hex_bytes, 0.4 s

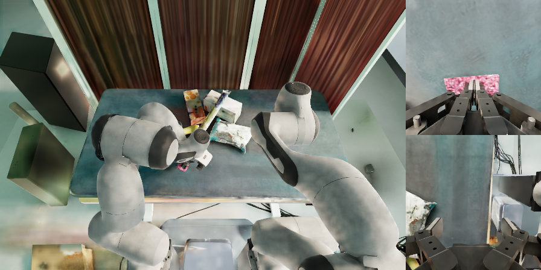R 260 812 499, 0 100 0, 1 0 -100, 85. L -94 1105 596, -25 96 15, -52 0 -85, 1. Camera 1128, -1 82 57, 100 1 0

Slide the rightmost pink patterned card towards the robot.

80080080080080080000399C8DD785800800800FEB
